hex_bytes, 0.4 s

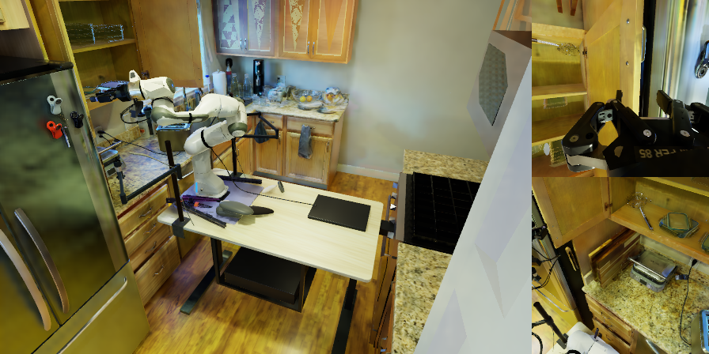R -750 401 1388, -99 14 -6, 6 -1 -100, 54. Camera 1090, 0 50 86, 100 0 0

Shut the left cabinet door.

7F77F8802800800800565
